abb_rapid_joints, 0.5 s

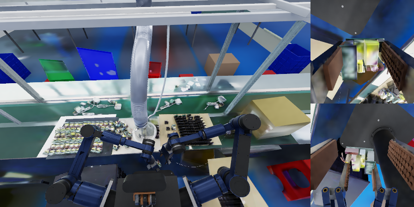R joints 27 52 -122 -61 -66 -23, 208 -103 180, -10 16 -98, -86 -51 1, 60. L joints -27 87 -91 76 -66 -46, 177 -45 139, 9 -17 -98, 87 50 -1, 44. Camera -82 -44 1189, 65 -1 -76, -4 -100 -2
T_ROB_R: MoveAbsJ [26.8,52.1,-121.8,-61.4,-65.8,-22.7], vmax, fine, tool0;
T_ROB_R: g_MoveTo 59.8;
T_ROB_L: MoveAbsJ [-26.5,87.2,-91.1,75.7,-65.8,-46.3], vmax, fine, tool0;
T_ROB_L: g_MoveTo 43.7;

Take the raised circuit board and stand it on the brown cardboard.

T_ROB_R: MoveAbsJ [22.1,62.6,-118.7,-69.7,-63.5,-14.3], vmax, fine, tool0;
T_ROB_R: g_MoveTo 61.1;
T_ROB_L: MoveAbsJ [-26.5,87.2,-91.0,75.6,-65.8,-46.2], vmax, fine, tool0;
T_ROB_L: g_MoveTo 38.0;
